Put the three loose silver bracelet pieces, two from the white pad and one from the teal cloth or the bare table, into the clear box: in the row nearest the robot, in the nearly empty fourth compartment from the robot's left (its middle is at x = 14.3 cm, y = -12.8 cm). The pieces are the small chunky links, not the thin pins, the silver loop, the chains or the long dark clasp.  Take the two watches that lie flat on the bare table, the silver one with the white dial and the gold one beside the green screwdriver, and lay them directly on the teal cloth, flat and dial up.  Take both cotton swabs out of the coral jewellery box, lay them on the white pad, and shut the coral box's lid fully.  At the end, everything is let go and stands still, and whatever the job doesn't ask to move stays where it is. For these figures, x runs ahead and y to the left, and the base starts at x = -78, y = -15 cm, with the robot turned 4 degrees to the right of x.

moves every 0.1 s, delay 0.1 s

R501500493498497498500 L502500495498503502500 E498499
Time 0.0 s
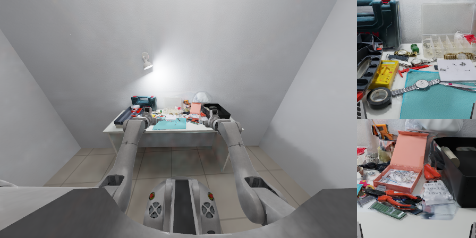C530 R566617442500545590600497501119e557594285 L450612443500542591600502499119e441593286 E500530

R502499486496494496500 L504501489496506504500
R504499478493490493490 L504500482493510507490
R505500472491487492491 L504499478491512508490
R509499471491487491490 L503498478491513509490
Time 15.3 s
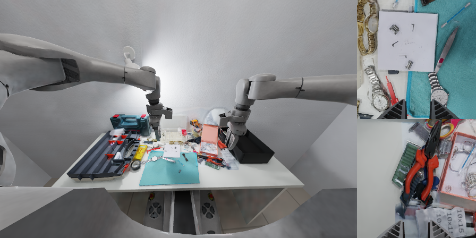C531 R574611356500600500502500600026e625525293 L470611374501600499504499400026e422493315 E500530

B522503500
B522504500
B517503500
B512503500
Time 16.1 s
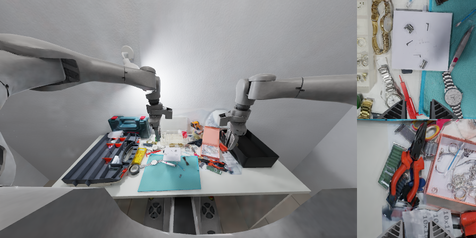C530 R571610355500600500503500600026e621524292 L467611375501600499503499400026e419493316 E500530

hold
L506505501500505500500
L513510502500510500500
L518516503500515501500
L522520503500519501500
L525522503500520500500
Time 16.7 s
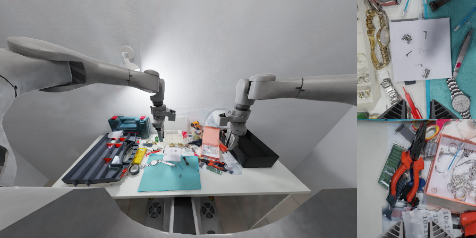C530 R571610355500600500503500600026e621524292 L473614376501600500487500401026e423494318 E500530

L526522503499520500500e526504509
L525522502499520501500e529504509
L528517505501520500500
L516511504501512500500
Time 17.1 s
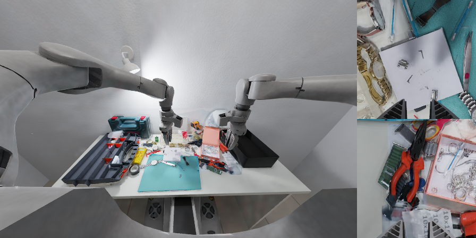C530 R571610355500600500503500600026e621524292 L484622378500600499460499409026e432497322 E500530

L512513501499510500500
L513514503500512501500
L513515500500513501500e521504504
L509514499499509500500e518502502
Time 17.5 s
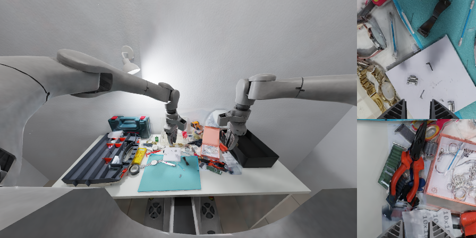C530 R571610355500600500503500600026e621524292 L490627379500600500445500417026e437500323 E500530

L509509502500505500500
L506508501
L504509499500502500500
L502509499500503500500
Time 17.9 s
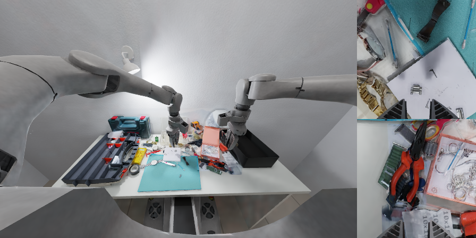C530 R571610355500600500503500600026e621524292 L493631379500600499439500420026e443501324 E500530

L502508500
L502508501500502500500e510501500
L502508501500503500500e511501500
L503502501
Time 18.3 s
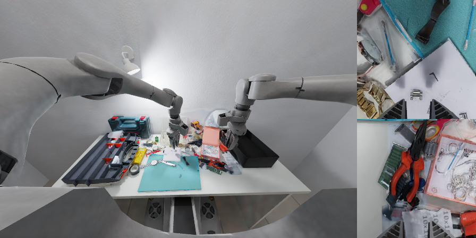C530 R571610355500600500503500600026e621524292 L494634379500600499437499423026e444502325 E500530

hold
hold
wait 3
L500507500
L500513500
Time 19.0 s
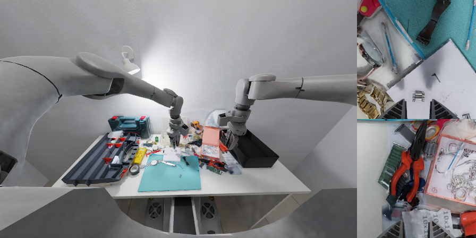C530 R571610355500600500503500600026e621524292 L495635380500600500436500423026e446502325 E500530

L499515498499501501500
L499513498
L498510499500502501500
L497509499
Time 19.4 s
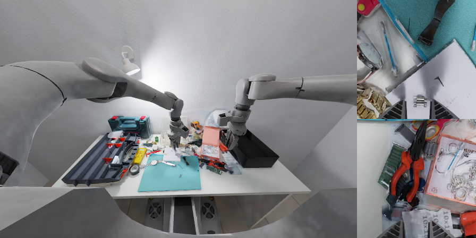C530 R571610355500600500503500600026e621524292 L495639379500600499435499424026e447505325 E500530

L498508500
L499508500
L499508500
L498507500
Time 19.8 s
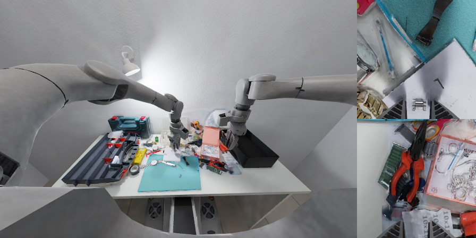C530 R571610355500600500503500600026e621524292 L495642379500600499435499424026e448507326 E500530

L498506500
L498504501
L498502501
L498501500e503498499
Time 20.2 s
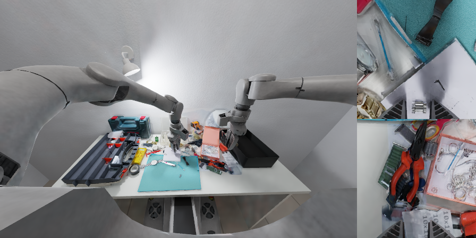C530 R571610355500600500503500600026e621524292 L495643379500600499435499424026e448507326 E500530

L498502500
hold
hold
hold
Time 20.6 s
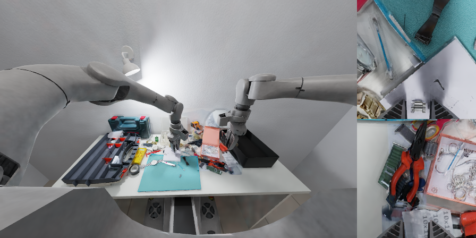C530 R571610355500600500503500600026e621524292 L495643379500600499434499424026e449507326 E500530

L500500500500500500495
L500500500500500500495
L499501499500500500495
L499501499500500500495
L500500499500500500495
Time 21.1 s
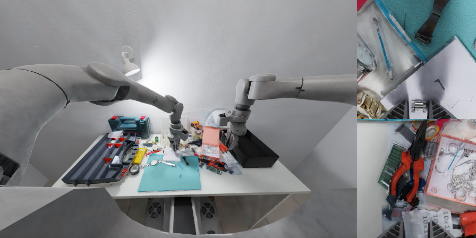C530 R571610355500600500503500600026e621524292 L495643380500600499434499425019e449507326 E500530

L499500499500500500495
L499500500500500500495
L499500500500499500495
L500500500500499500495
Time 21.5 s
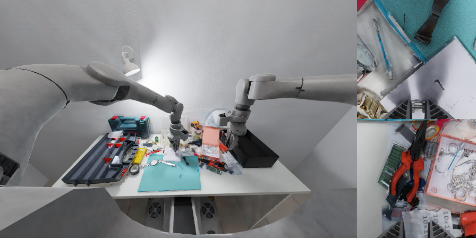C530 R571610355500600500503500600026e621524292 L495643379500600499434499425015e449507326 E500530

L500500500500500500507
hold
hold
hold
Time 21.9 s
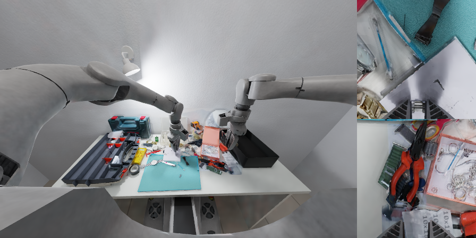C530 R571610355500600500503500600026e621524292 L495643379500600499434499424015e449507326 E500530

hold
L500494500
L500488500
L500476499
L500467500
L500477502
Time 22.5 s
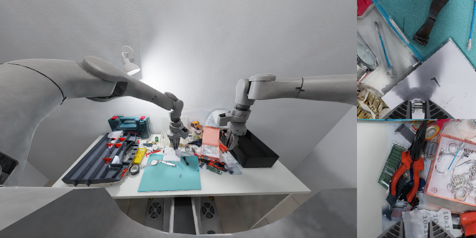C530 R571610355500600500503500600026e621524292 L495638379500600499434499425015e448504325 E500530

L500491502
L500498500
hold
hold
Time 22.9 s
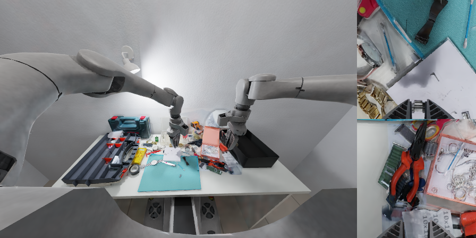C530 R571610355500600500503500600026e621524292 L495634379500600499434499425015e447501324 E500530

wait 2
L500496504500497499500
L500492509501494499500
L499493514502489499500
L500496516503485498500
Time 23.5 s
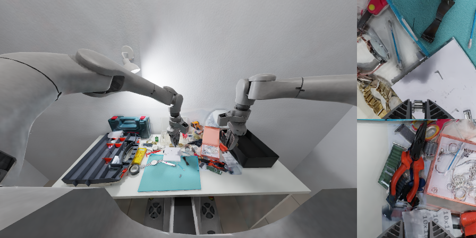C530 R571610355500600500503500600026e621524292 L495632382501600500439500421015e447500324 E500530

L500500518503483498500
L500502519503483498500
L500503520503483498500
L501503519503483497500
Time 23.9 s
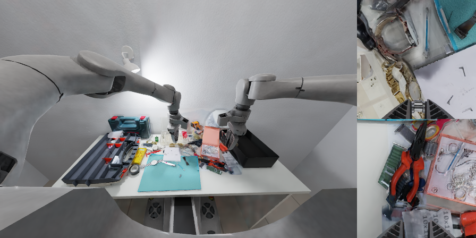C530 R571610355500600500503500600026e621524292 L494630390503600505460506408015e447501324 E500530

L501503519503482497500
L500503518503482498500
L500504517503483498500
L500505515503483498500
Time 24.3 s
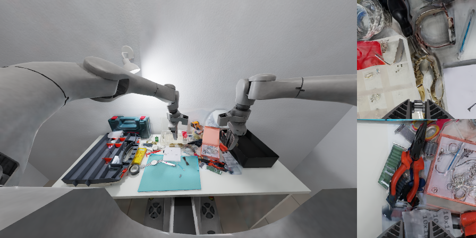C530 R571610355500600500503500600026e621524292 L494630398506599510485511402015e449504325 E500530

L500508514502487499500
L500511512501492500500
L502509507500496500500
L503510502
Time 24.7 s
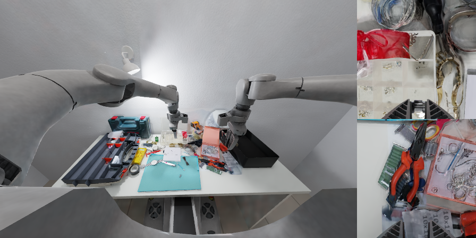C530 R571610355500600500503500600026e621524292 L494632404505599514502514401015e452508325 E500530

L503511500
L503510500
L502509500
L501507500
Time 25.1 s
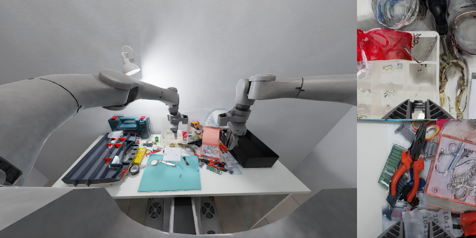C530 R571610355500600500503500600026e621524292 L494635405506599513504513401015e455511326 E500530

L500507501
L500508502
L500509502
L501506501
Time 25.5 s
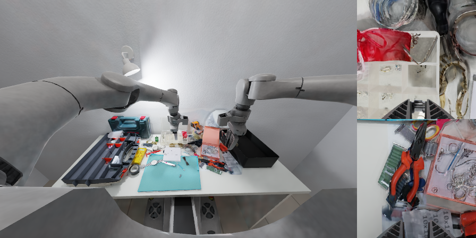C530 R571610355500600500503500600026e621524292 L495637405506599513504513401015e455512326 E500530

L500503500501501500514
L500502500501501500506e496502500
hold
L498502501
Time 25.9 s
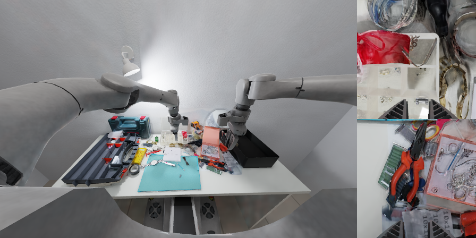C530 R571610355500600500503500600026e621524292 L495638405507599514503513401022e455513326 E500530

L498502501
hold
hold
hold
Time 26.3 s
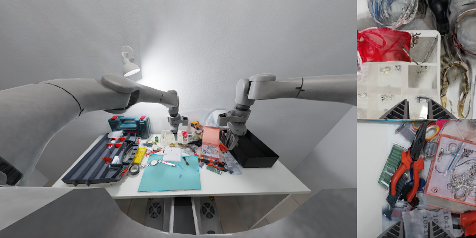C530 R571610355500600500503500600026e621524292 L495638405506599514503514401021e455513326 E500530

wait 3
L500491498
L500483497
L494478493500495500500
L491479488499490500500
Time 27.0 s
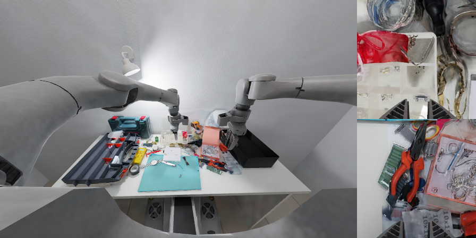C530 R571610355500600500503500600026e621524292 L495635403506599514503514401021e453511326 E500530

L488486486498485500500
L488493485498482499500
L486498482497481500500
L484501479496481500500
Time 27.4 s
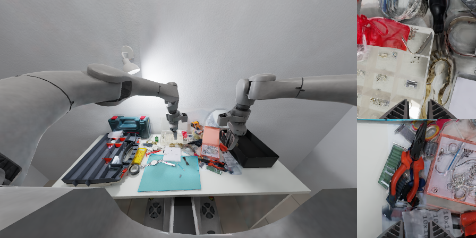C530 R571610355500600500503500600026e621524292 L492630398504599513523511403021e448507326 E500530

L485503478496481500500
L484503477496481500500
L484504476496481500500
L483505476496481500500
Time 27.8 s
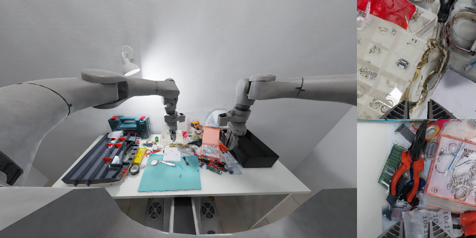C530 R571610355500600500503500600026e621524292 L487629391503599510548507413021e443509326 E500530

L482505476496482501500
L482498482497481501500
L483495484498481500500
L483497484498481500500
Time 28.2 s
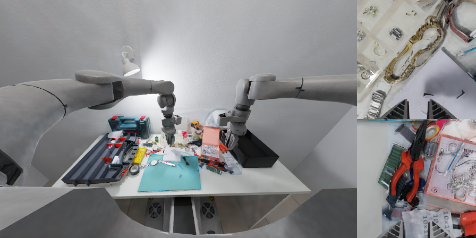C530 R571610355500600500503500600026e621524292 L482631381502600505569502428021e439509325 E500530

L488500490498488500500e495488497
L490500494499489500505e500483497
L498493494500487499505
L495494497500490500500
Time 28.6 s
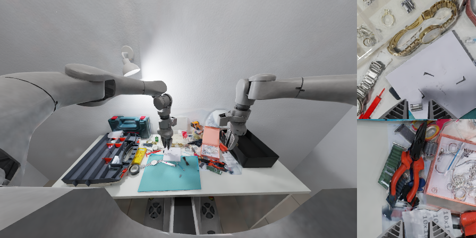C530 R571610355500600500503500600026e621524292 L478632375501600501582500443023e435506325 E500530

L496499497500494500500
L497503496500495500500
L497504495499496500500
L497503496499497499500e500493498
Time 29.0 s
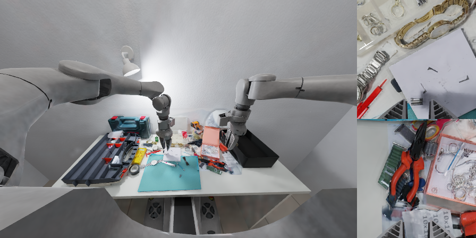C530 R571610355500600500503500600026e621524292 L476633373500600501587500450025e434504324 E500530

L497503495500497499500e500492498
L501500497500497499500
L501500498
hold
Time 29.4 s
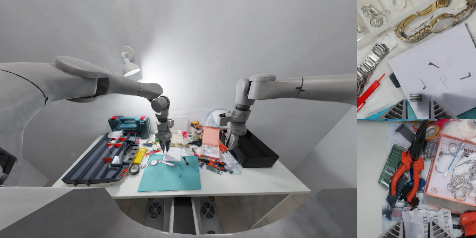C530 R571610355500600500503500600026e621524292 L475635372501600500589499454025e433503324 E500530

hold
hold
hold
hold
hold
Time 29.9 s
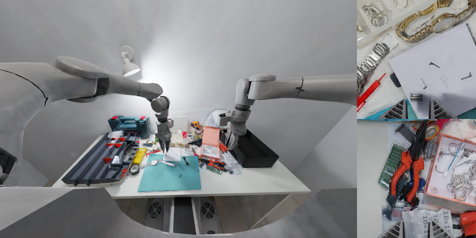C530 R571610355500600500503500600026e621524292 L475635372501600500589499454025e433503324 E500530

hold
L499506499
L498512499
L498514499
L498513499
